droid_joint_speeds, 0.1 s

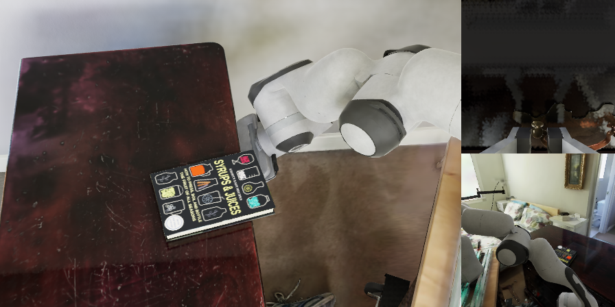R joints -22 96 -7 -59 109 133 -102, 610 -232 -232, 69 39 -61, 49 -87 0, 13. Camera 292 556 978, 22 -54 -81, -93 -38 0

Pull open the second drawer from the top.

[-0.16, -0.16, -0.02, -0.34, 0.00, -0.15, -0.23, 1.00]
